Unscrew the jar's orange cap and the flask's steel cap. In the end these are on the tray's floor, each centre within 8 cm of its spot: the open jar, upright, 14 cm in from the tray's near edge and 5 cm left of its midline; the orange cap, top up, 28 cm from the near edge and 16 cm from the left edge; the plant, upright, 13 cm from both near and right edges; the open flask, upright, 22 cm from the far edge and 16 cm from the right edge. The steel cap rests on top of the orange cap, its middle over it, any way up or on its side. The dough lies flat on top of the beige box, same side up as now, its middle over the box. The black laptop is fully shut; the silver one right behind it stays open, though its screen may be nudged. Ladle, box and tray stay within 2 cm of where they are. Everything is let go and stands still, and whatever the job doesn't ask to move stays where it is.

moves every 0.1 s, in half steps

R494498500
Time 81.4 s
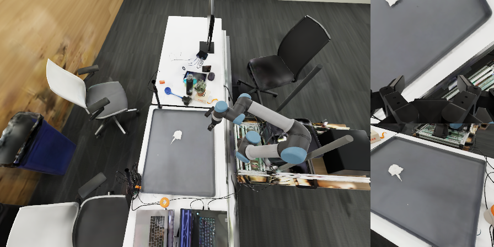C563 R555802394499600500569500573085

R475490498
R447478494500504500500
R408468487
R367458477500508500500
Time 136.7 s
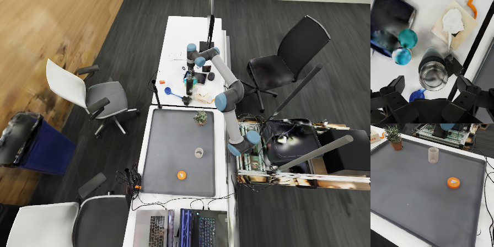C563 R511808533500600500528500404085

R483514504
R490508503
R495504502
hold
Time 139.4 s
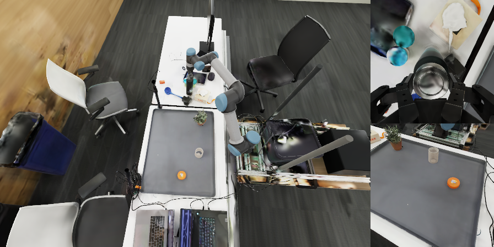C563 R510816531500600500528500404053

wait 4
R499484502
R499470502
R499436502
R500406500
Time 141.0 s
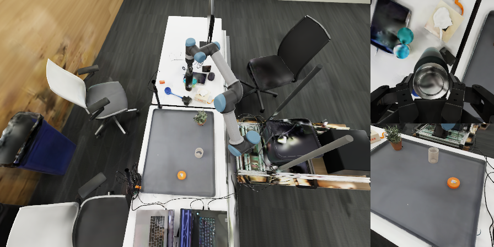C563 R508790526500600500521500402053

R496508499
R496510500
R497512501
R497510501
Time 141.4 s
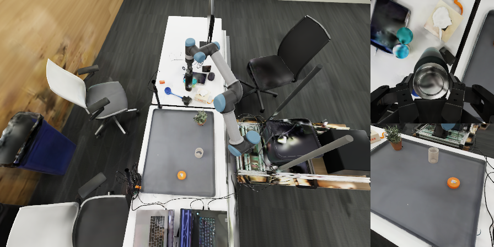C563 R508790525500600500521500402053

R498506499
hold
hold
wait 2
R491502490502502501490
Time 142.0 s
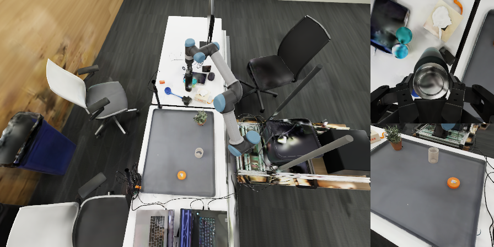C563 R507791525500600499521499402053

R461508457502506501490
R422516409502510501490
R381526346502516501490
R348536282502520501490
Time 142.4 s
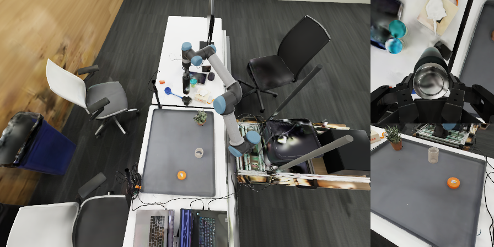C563 R499795516500600499517499401053

R376528315502518501490
R369536273502520501490
R374544238502522501490
R403534284502518501490
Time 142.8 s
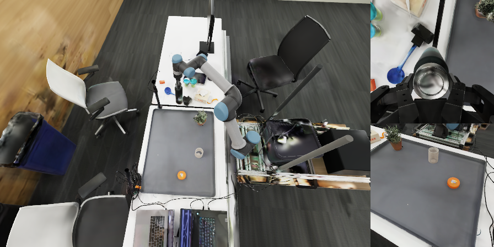C563 R482800489500600499509499400053

R409542254502520501490
R423546241502522501490
R445534293502518501490
R456536288502518501490
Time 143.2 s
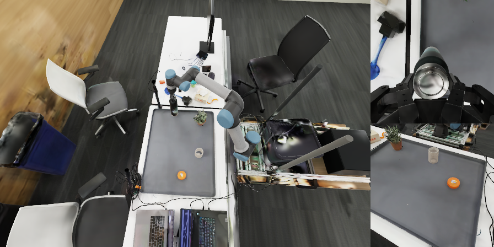C563 R472807460501600499500499400053

R469532309502516501490
R480524341502512501490
R489514388502508501490
R495504431
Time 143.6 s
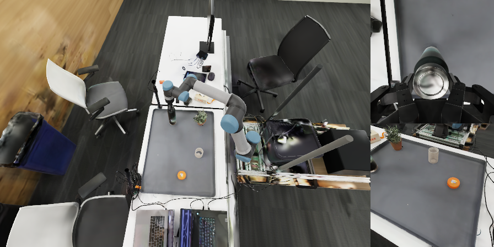C563 R469811441501600499495499400053

R499496465
R500492485
R502490494
R501492503
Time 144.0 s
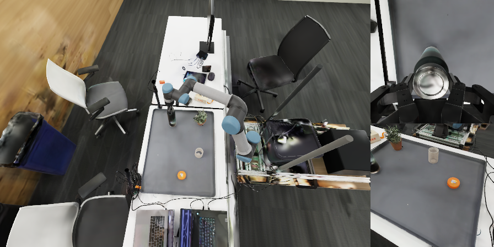C563 R469811437501600500494500400053

R502494505
R501496507
R500498506
R500500506
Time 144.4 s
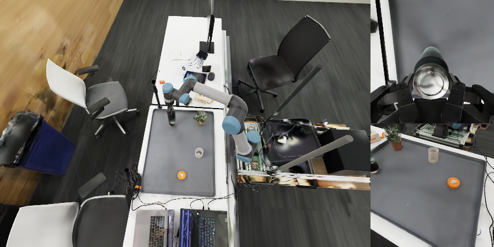C563 R469810437500600500494500400053

R500500506
R500502504
R501504503
R500504500
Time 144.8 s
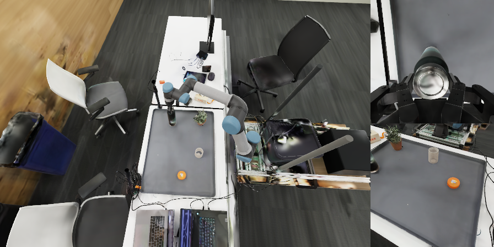C563 R469810438500600500494500400053

R500504500
R498504499
R498504499
R498504499
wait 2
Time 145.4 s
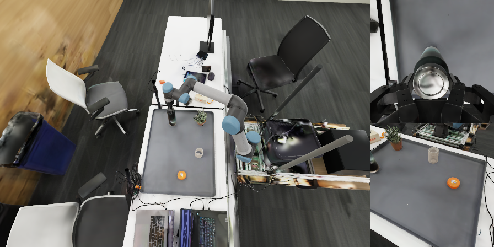C563 R469810438500600500494500400053

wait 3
R501502498
R501504498
R501508498
R501512498
R501512498
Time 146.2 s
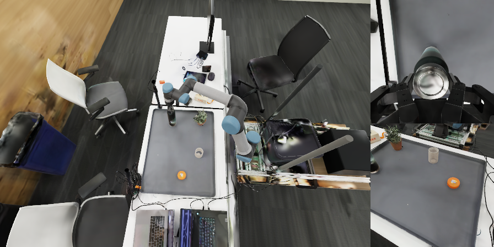C563 R469811438500600500494500400053

R501514498
R501514498
R501512498
R501512498
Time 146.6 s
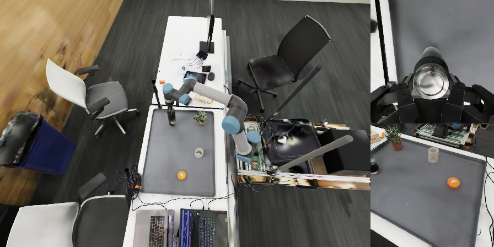C563 R469813438500600500494500400053

R500510500
R500508500
R501508498
R501508498500456500490
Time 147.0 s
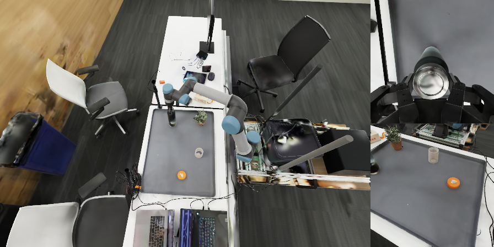C563 R469813438500600500495500400053

R501508498500412500490
R501508498500372500490
R501508498498344499490
R503508499498330499490
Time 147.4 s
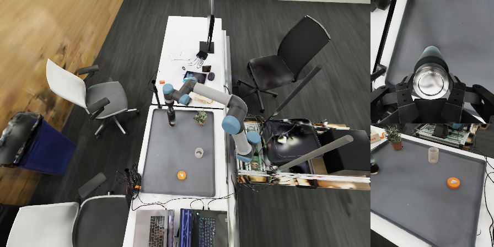C563 R468814438500600500539501408053

R503508497499322497490
R503508499499318497490
R503508499501316498490
R503508499501312498490
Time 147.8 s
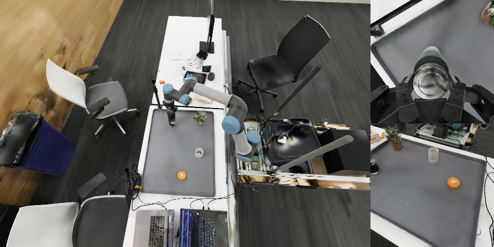C563 R468814438500600500590500456053

R503508499501310498490
R503510499501306498490
R504510500501302498490
R505510498499300497490
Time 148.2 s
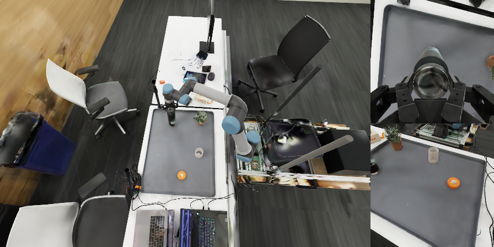C563 R468814438499600501597501525053

R505508498499296497490
R505508498499338497490
R505510498499378497490
R505510498499418497490
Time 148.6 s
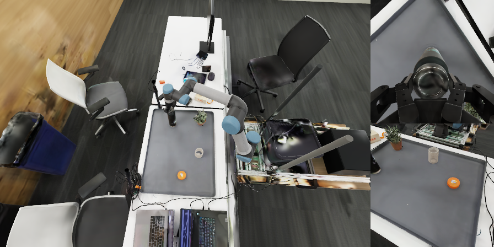C563 R468814438499600500562500579053

R504510500499454497490
R500500500500500500490
R500500500500500500490
hold
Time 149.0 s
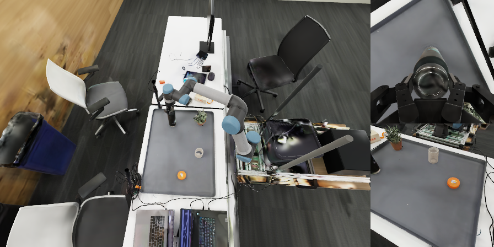C563 R468814438499600500553500585053

hold
hold
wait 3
R500490500
R500478500499500497490
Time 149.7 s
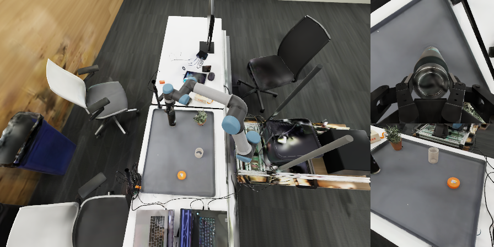C563 R468813438499600500553500585053

R501452496
R502430494499498497490
R505418476499492497490
R507410460500486500490
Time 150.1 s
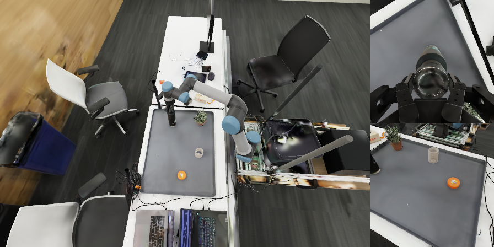C563 R468806437500600500552500585053

R510420454500484500490
R510426454500484500490
R508446464502488501490
R505462476502492501490
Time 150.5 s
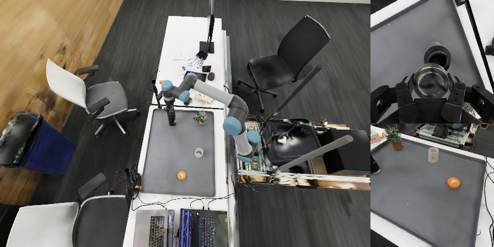C563 R469799432501600500547500588053

R504474484
R504482491
R502486494
R501486496
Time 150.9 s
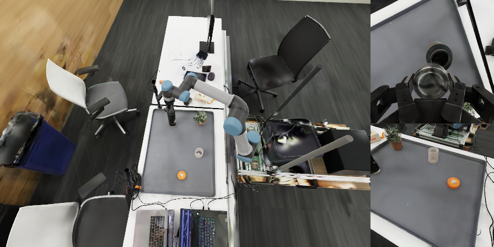C563 R469797431501600500545500589053

R501488496
R501492498
R500496500
hold
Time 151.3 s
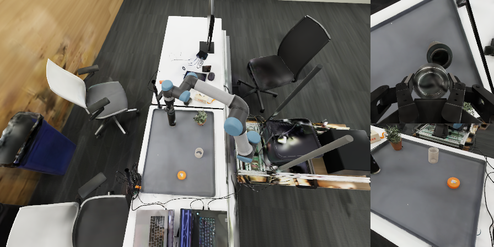C563 R470796431500600500545499589053

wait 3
R494514483498498499490
R477546433498492499490
R458594358498486499490
R448650266500476500490
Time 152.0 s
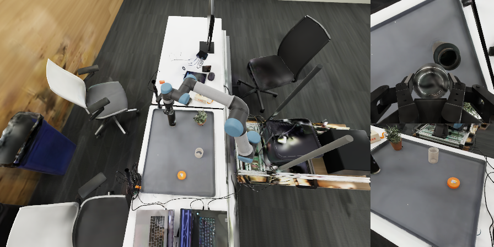C563 R467800423500600500543500590053

R457636291500480500490
R468676224500474500490
R484638289498480499490
R506676222498474499490
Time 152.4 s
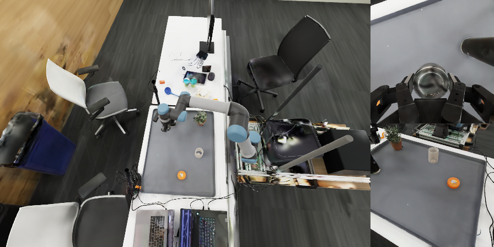C563 R462817394499600500534500594053

R514638283499480497490
R546676219499472497490
R544638283499478497490
R583670229501472498490
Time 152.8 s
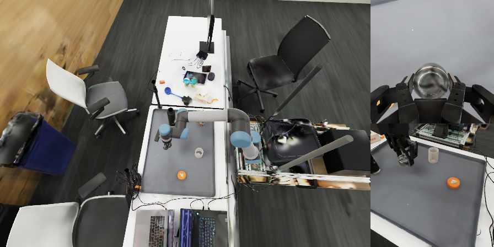C563 R465835365500600500524500597053

R572632294501480498490
R609654259501476498490
R589618320501482498490
R617630306499478497490
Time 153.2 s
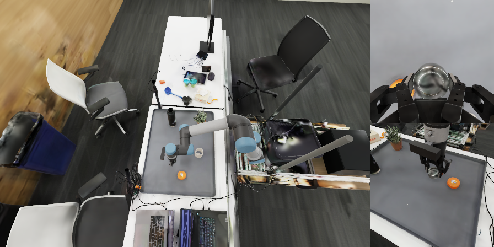C563 R476850338499600500515500599053

R628626316499478497490
R604600359499484497490
R590582388500486500490
R560556431500492500490
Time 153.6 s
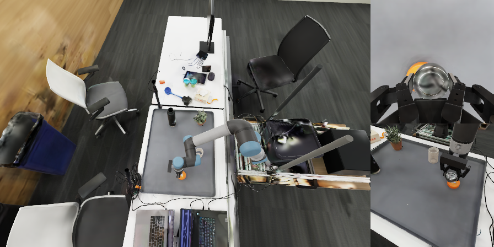C563 R488861320499600500508500600053

R538538459
R522526478
R513518490
R508514497
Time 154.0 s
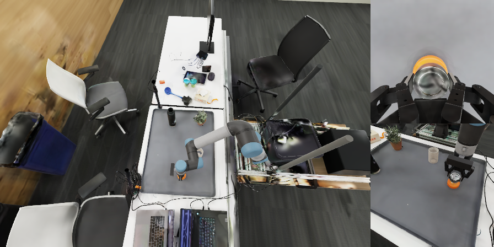C563 R491864316499600500506500600053

R505512498
R504508501
R502506501
hold
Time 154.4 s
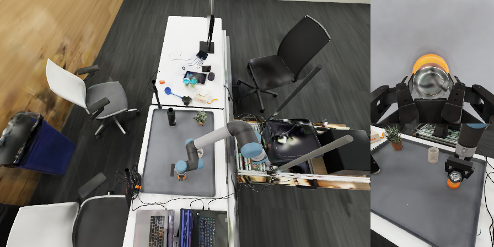C563 R492866315500600500506500600053

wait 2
R497496501
R497496501
R497496501
R497496501
R497496501
hold
R497506501
R496516499
R496522499
R496528499
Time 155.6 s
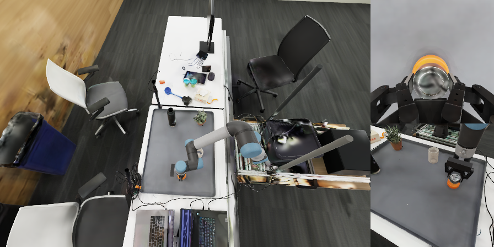C563 R491867315500600500506500600053

R498528499
R501526498
R503520499501500498517
R503516499501500498517
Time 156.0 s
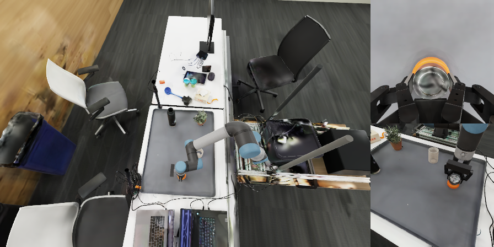C563 R491869315499600500506500600053

R503512499501500498517
R503508499500500500517
R503506499500500500516
R503506499
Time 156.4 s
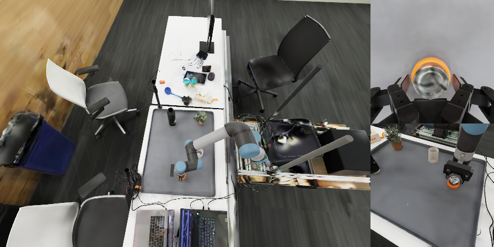C563 R491870315500600500506500600070

R503504499
R503504499
R503504499
hold
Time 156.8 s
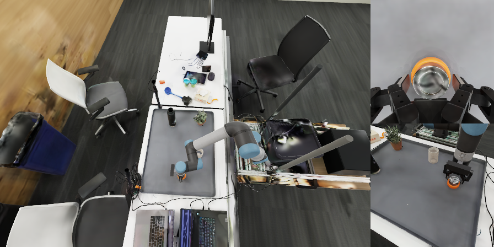C563 R491870315500600500506500600070

hold
hold
hold
R500484500500500500515
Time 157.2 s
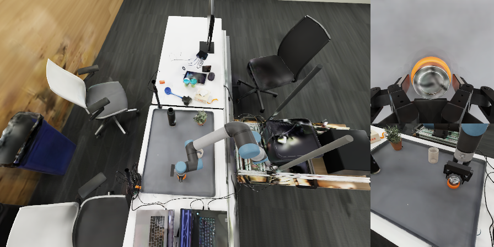C563 R491870315500600500506500600070

R500468500500500500515
R500436489500500500515
R497404480500500500515
R495378448500500500505
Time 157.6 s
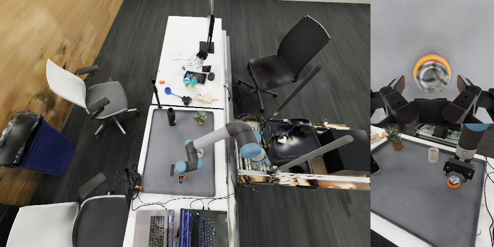C563 R492865314501600500506500600084

R494360424
R494350403
R494380418
R495378412
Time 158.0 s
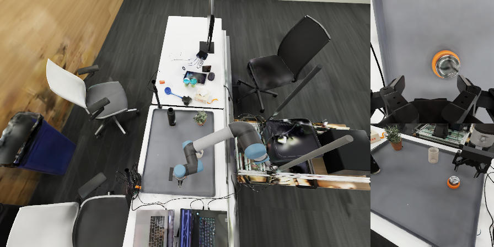C563 R491851305501600501506499600084

R495374405
R494364396
R496352386
R497384410
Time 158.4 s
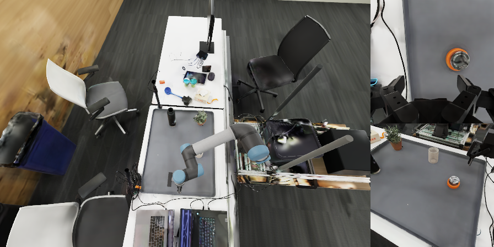C563 R490836293501600500506500600084

R498384409
R497388410
R497384406
R497396417
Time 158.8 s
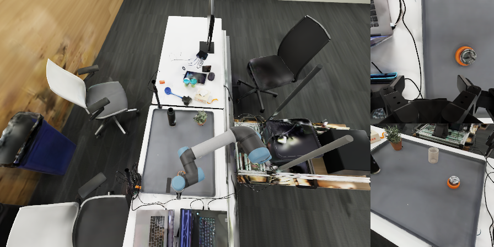C563 R490822282500600500506500600084

R499410428
R499438450
R499460470
R500476483
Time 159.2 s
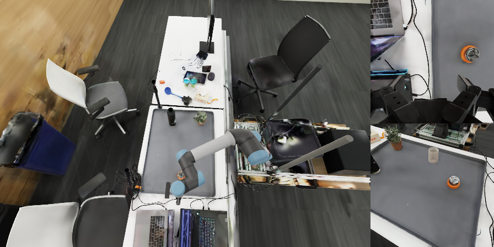C563 R490814275500600500506500600084

R499486491
R500492496
R501496498
hold
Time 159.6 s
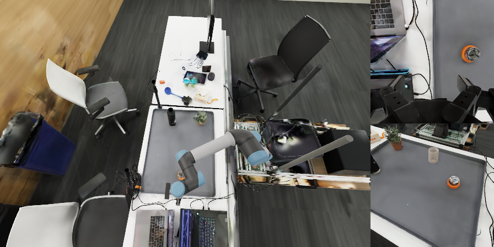C563 R490813274500600500506500600084

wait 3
R496496483496500500500
R489480435488500502500
R485462376480500503500
R486446324471500503500
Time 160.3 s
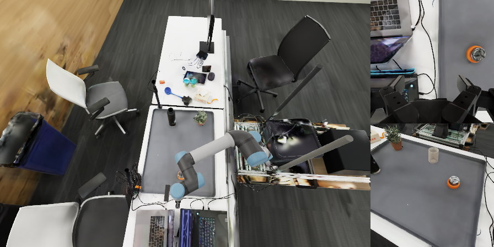C563 R489811267500600496506504600084

R494440301469500503500
R500448323471500501500
R504462372480500501500
R505478422487500499500
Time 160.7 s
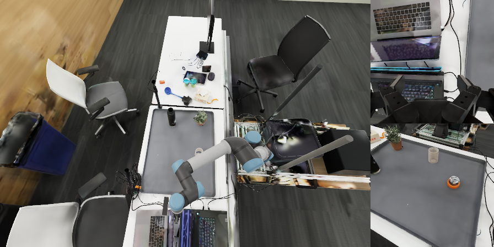C563 R488804246499599485506515599084

R504488458494500500500
R501496481
R501498492
R500500496
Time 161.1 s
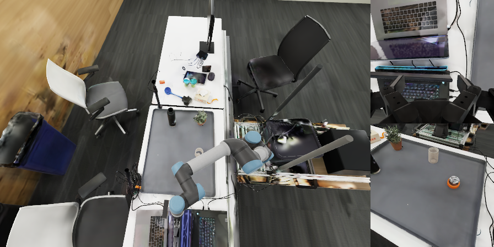C563 R488803243499599483506517598084

hold
hold
hold
hold
hold
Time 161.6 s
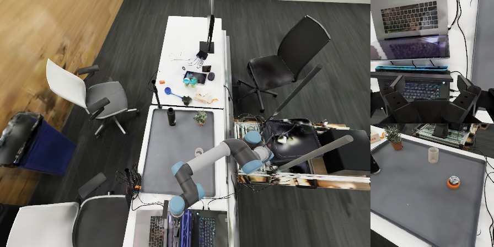C563 R488803243499598483506517598084

R495510496500500500460
R490518492500500500460
R486524488500500500460
R484532487
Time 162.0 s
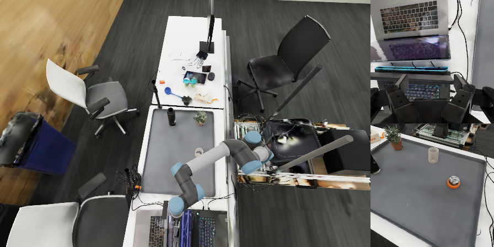C563 R488805242499599483506517598066

R484536487500500500460
R486538488500500500460
R501534492500500500460
R516530493499500502460
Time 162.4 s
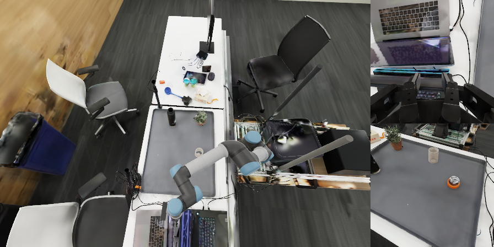C563 R486810240499599483506517598030

R524524494499500502464
R534514496499500502476
R540502497499500502490
R544496498499500502495
